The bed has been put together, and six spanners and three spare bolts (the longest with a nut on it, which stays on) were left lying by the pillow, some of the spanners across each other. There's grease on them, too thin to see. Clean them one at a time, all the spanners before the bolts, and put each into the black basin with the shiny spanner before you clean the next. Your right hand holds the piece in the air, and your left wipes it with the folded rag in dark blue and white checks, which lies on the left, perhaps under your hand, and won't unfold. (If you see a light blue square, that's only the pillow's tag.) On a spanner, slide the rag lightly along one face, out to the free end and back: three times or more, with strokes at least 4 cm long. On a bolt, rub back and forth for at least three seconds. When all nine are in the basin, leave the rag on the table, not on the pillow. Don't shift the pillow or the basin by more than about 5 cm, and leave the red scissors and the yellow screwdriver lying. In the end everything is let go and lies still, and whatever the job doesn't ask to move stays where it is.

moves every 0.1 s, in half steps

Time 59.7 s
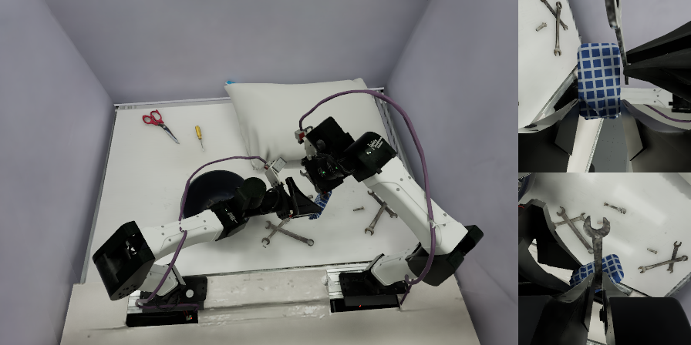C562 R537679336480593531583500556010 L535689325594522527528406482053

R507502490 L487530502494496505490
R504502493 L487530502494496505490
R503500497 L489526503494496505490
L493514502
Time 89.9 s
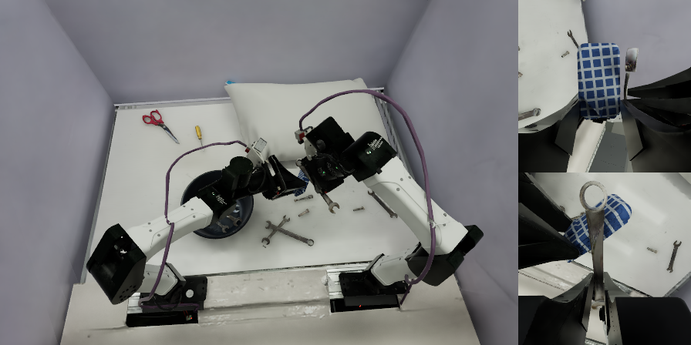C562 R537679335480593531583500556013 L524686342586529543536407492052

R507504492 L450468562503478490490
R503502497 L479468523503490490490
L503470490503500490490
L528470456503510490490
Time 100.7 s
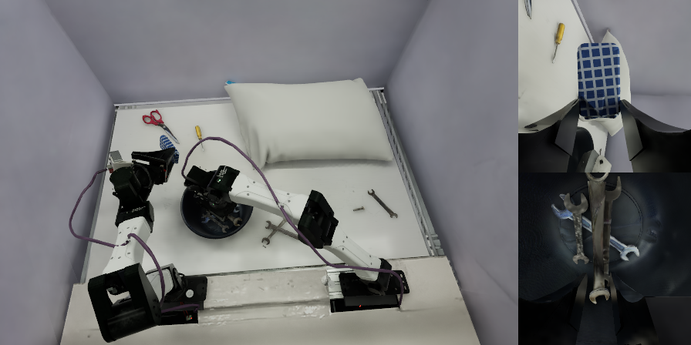C562 R470725334480597513554499584038 L428696371509525596525406522052

R535358517511506520515
R560394516506508508500
R579436514497508495500
R597456512494508486500
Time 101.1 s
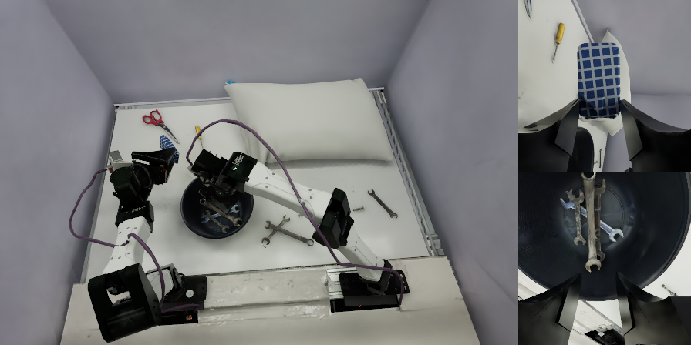C562 R475709336475595517556500583045 L428696371509525596525406522052

R585460509495508488500
R592462507498508493500
R598466502501508498500
R607470505501508502500
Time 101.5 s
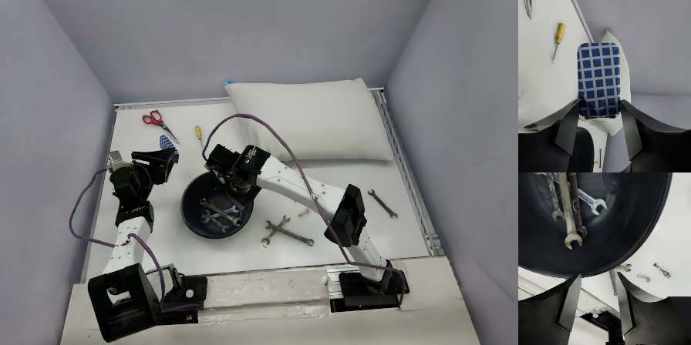C562 R490708336483598513559499581045 L428696371509525596525406522052

R577468515505508510500
R569472521509506513500
R568482518509506511500
R583492515508506509500
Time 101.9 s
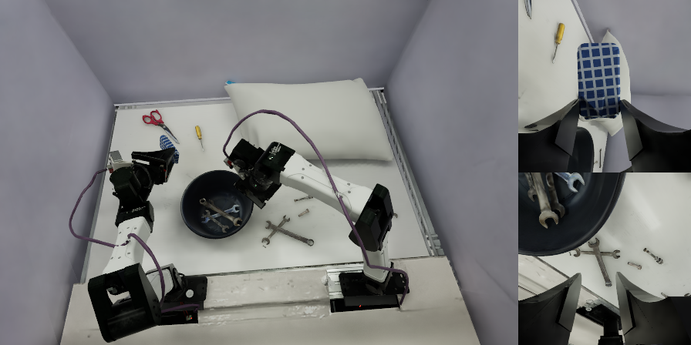C562 R502706338483597515562499579045 L428696371509525596525406522052

R566488516508506509500
R568486516509506511500
R571490515509506511500
R586500511506506508500
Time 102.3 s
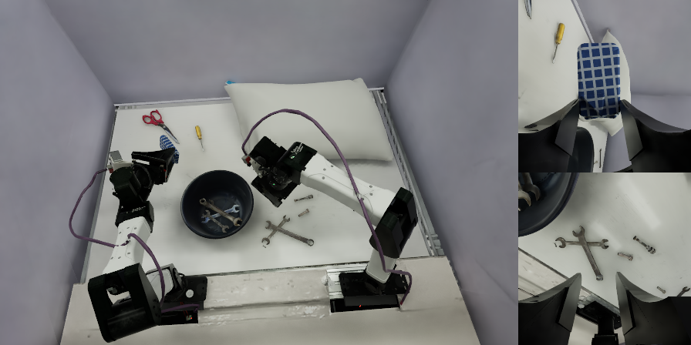C562 R514706339482597517564499577045 L428696371509525596525406522052

R572494511506506508500
R569494513508506509500
R570500509508504509500
R586508505507506506500
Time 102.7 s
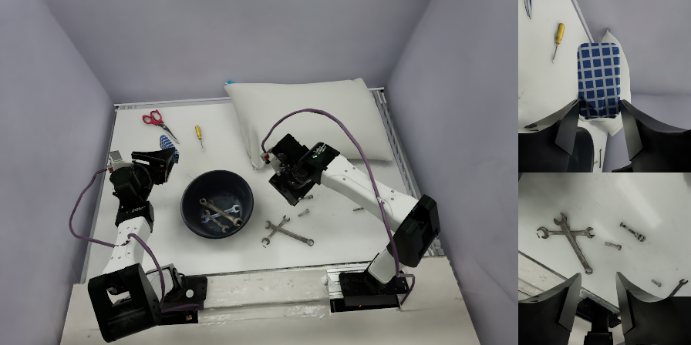C562 R524706340481597518567499575045 L428696371509525596525406522052

R571504507507504506500
R571504507507504506500
R571508507506502508500
R589514504505504506500
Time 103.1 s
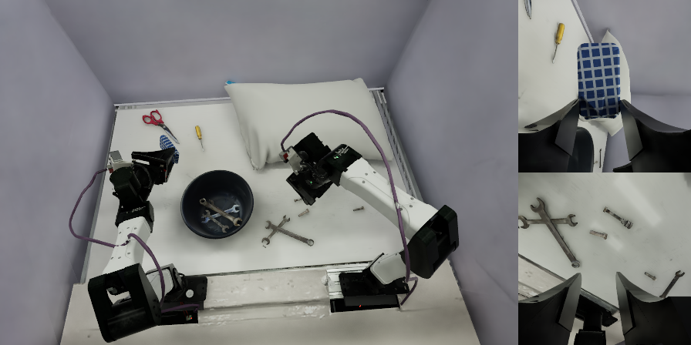C562 R538707341481596520570499572045 L428696371509525596525406522052

R572510503505504506500
R568508504507502506500
R570512502507502506500
R585516501505504506500
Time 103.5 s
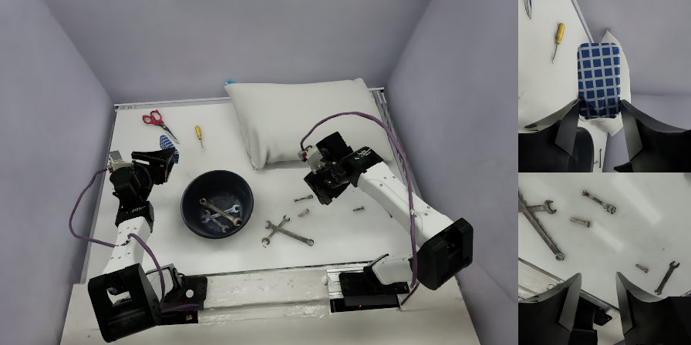C562 R550708342481596521573499569045 L428696371509525596525406522052

R571512501505502504500
R566510501505500504500
R569514500505498504500
R586520499503502505500
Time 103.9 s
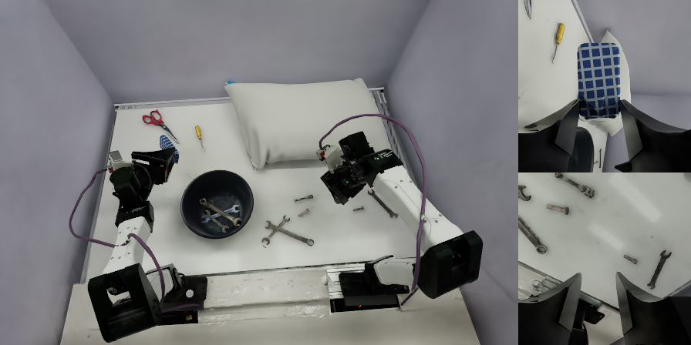C562 R562710343481595523575499566045 L428696371509525596525406522052

R570516498505500504500
R566514497505498506500
R566516497505498506500
R582520498505500506500
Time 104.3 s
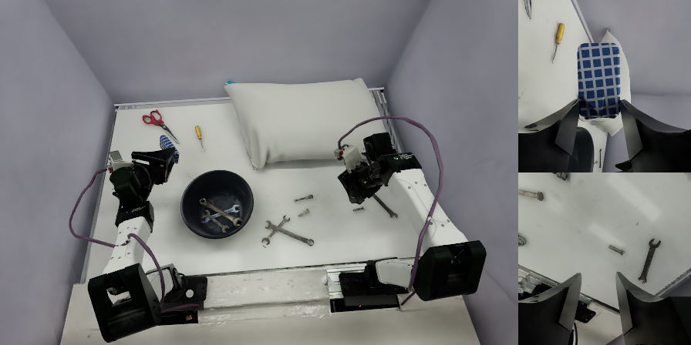C562 R575711343481595524578500563045 L428696371509525596525406522052

R568518496
R564516494505496504500
R564516494505496504500
R579520495505500506500
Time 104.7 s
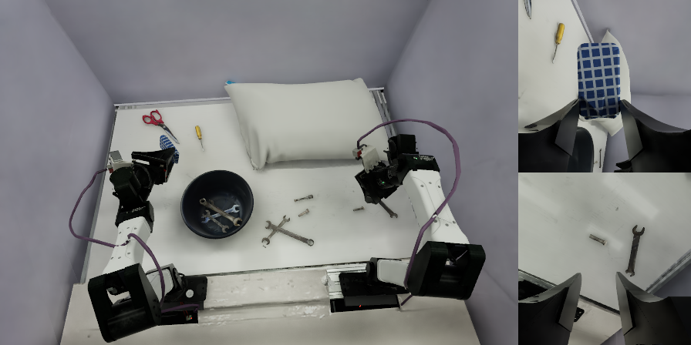C562 R587712344481594527579498561045 L428696371509525596525406522052

R562520494
R559530493501498504500
R558534495500498506500
R566536495
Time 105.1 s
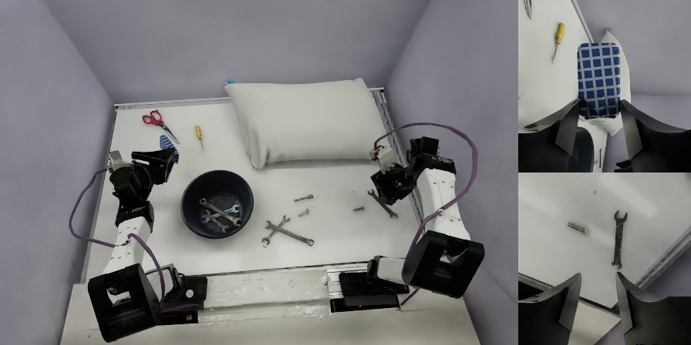C562 R599714344481594528581499558045 L428696371509525596525406522052

R559534497
R540538499503498505500
R524538503505496504500
R516538501505498504500
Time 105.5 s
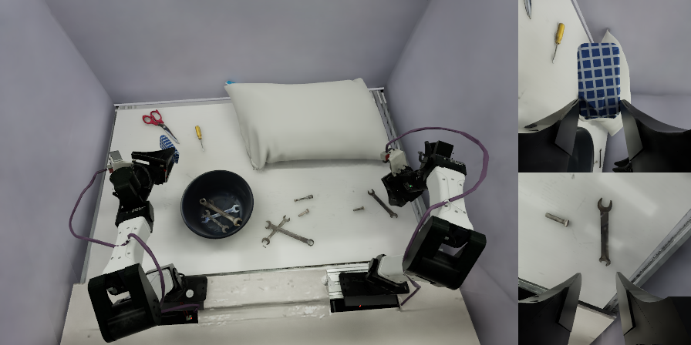C562 R606719344481594528581499558045 L428696371509525596525406522052

R511538497
R509534497503502505500
R507530498503502505500
R506530495502502507500
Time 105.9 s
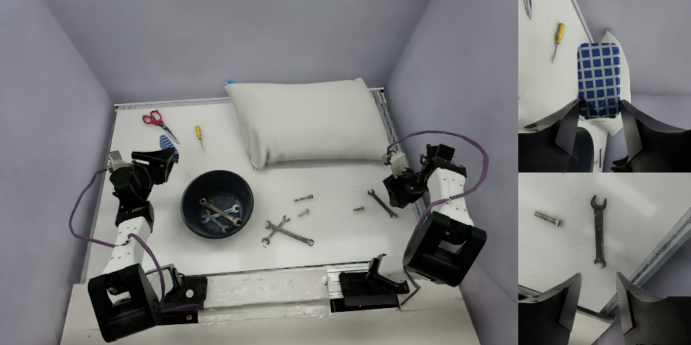C562 R609722344481594529581498558045 L428696371509525596525406522052

R504530495500502506500
R504532493500502506500
R500526494
R498520493
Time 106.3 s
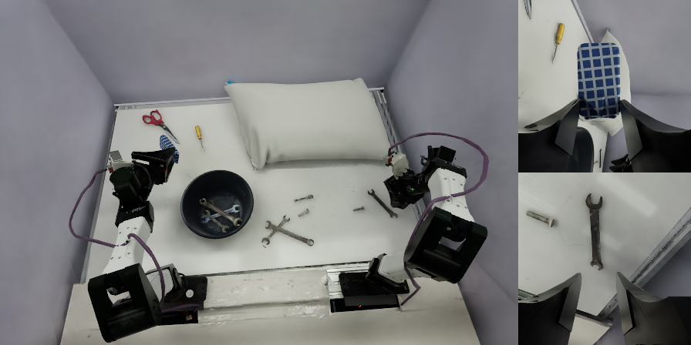C562 R610724345481594529582499558045 L428696371509525596525406522052

R494516492
R494514492
R493514489500502506500
R493514489500502506500
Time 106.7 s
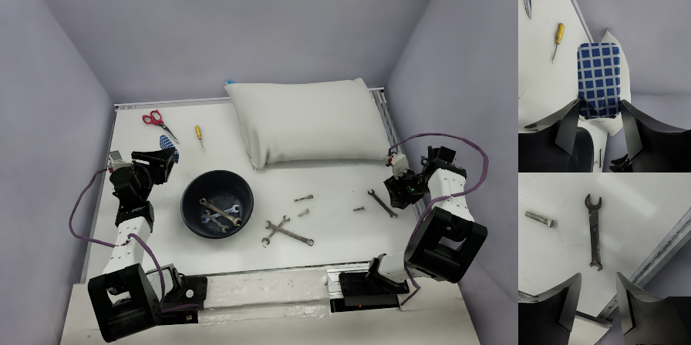C562 R610724345481594529582498558045 L428696371509525596525406522052

R495512490
R495506496
hold
hold
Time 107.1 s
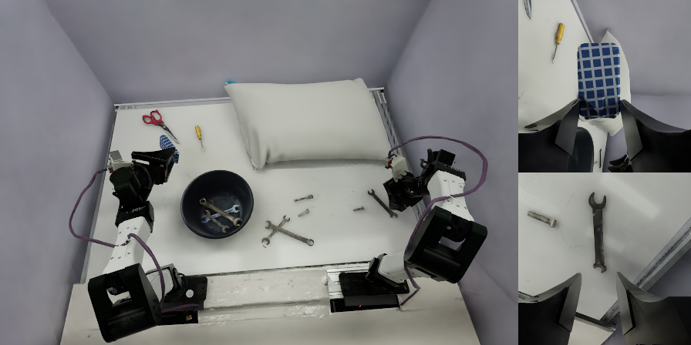C562 R610726344479593529582501557045 L428696371509525596525406522052

hold
hold
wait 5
R498518499
R498538499
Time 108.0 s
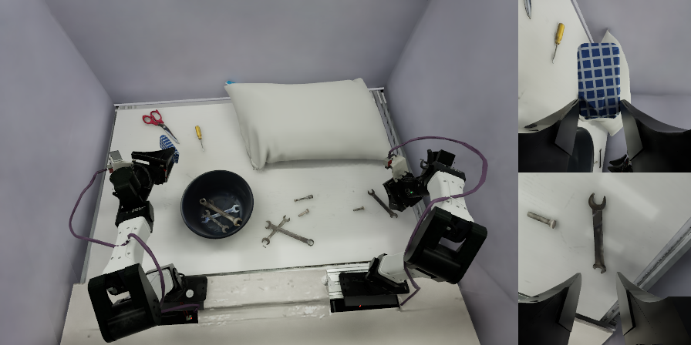C562 R609727343479593530582500557045 L428696371509525596525406522052

R498552499498498499500
R501550504
R503546511
R503542511
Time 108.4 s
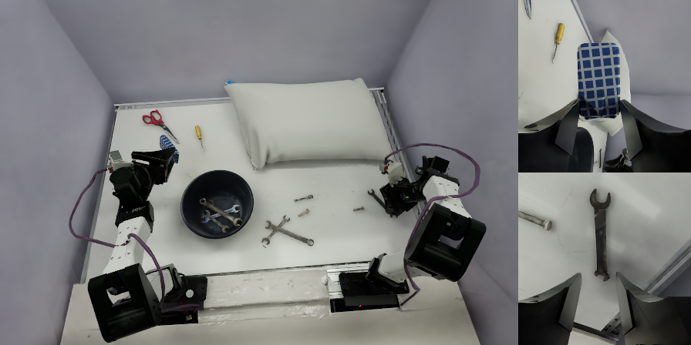C562 R609733342479593529582501557045 L428696371509525596525406522052

R502534509501496498500
R502528507
R502526507
R501528504
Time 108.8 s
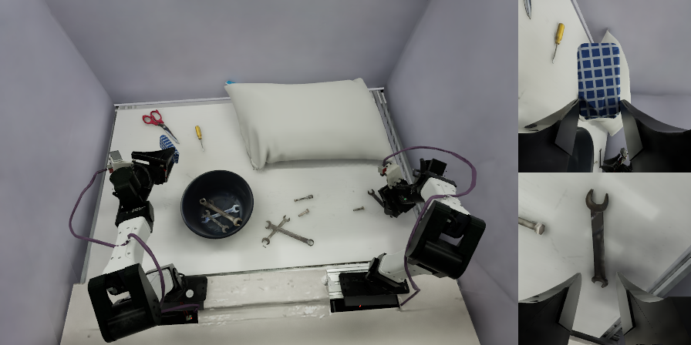C562 R609737343479593530582499557045 L428696371509525596525406522052

R501530504
R499530502
R499524504
R499518504
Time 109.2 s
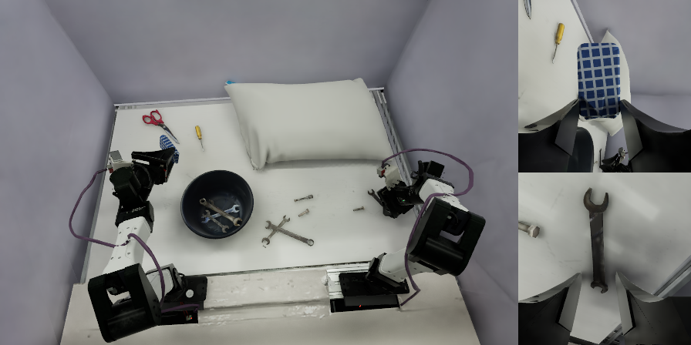C562 R609740343479593530582499557045 L428696371509525596525406522052

R499512504
R499510502
R498510499
R498510499
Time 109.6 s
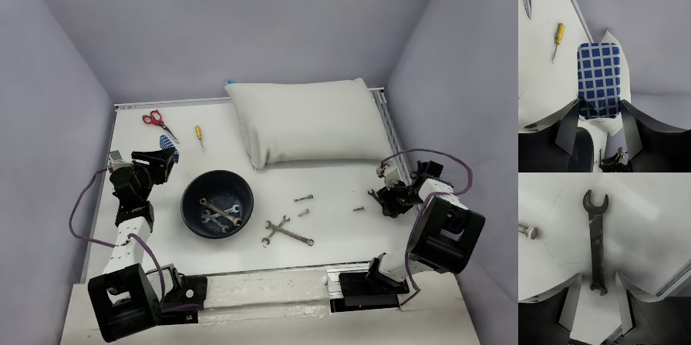C562 R609740343479593530582500558045 L428696371509525596525406522052

R500506500
R500504500
R500504500
R500504500
R500504500
R500504500
R500504500
R500504500
R500504500
R500504500
R500504500498500499460
R500504500498500499460
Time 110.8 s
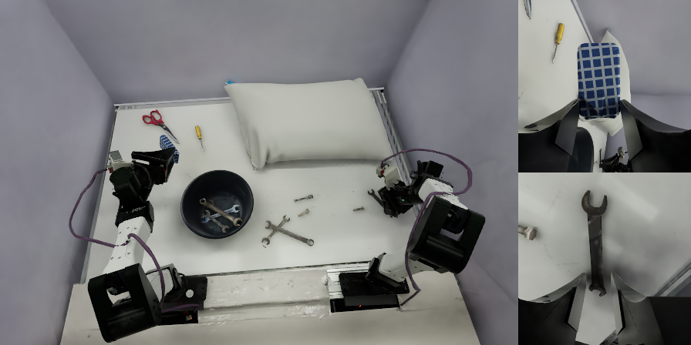C562 R610740344479593530581499558033 L428696371509525596525406522052

R499504498498500501467
R497504495498500501485
R497504495498500501485
R497504495498500501485
R497484495 L524502489500508500490
R497462495 L551502478500514500490
R495436496 L575502466500522500490
